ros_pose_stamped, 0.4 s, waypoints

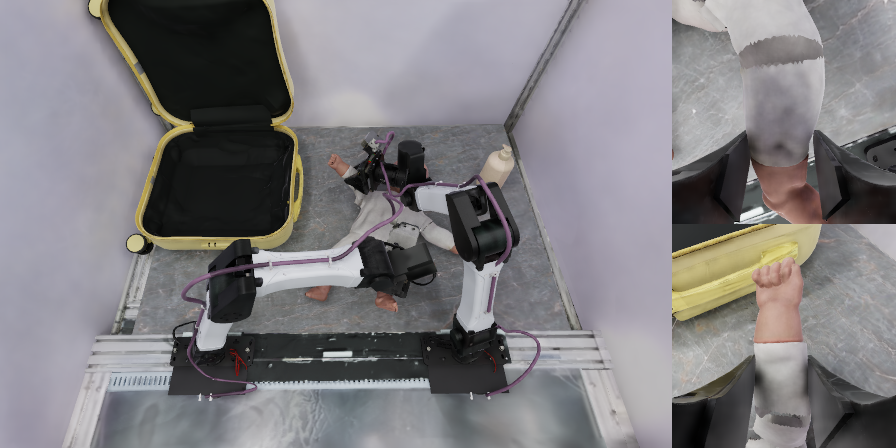R 458 -42 118, 45 87 -21, 88 -47 -2, 41. L 141 -124 108, 47 -24 -85, -38 -92 5, 47. Camera -181 -8 937, 50 1 -86, 0 -100 -1
right_pose: {position: {x: 0.4584, y: -0.0423, z: 0.1184}, orientation: {x: -0.670, y: -0.396, z: -0.533, w: 0.332}}
right_gripper: {position: 0.0410}
left_pose: {position: {x: 0.1415, y: -0.1244, z: 0.1082}, orientation: {x: 0.946, y: -0.178, z: 0.260, w: 0.077}}
left_gripper: {position: 0.0468}

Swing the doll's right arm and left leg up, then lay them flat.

right_pose: {position: {x: 0.4569, y: -0.0355, z: 0.0741}, orientation: {x: -0.763, y: -0.428, z: -0.400, w: 0.274}}
right_gripper: {position: 0.0265}
left_pose: {position: {x: 0.1339, y: -0.1349, z: 0.0776}, orientation: {x: 0.927, y: -0.159, z: 0.324, w: 0.101}}
left_gripper: {position: 0.0289}
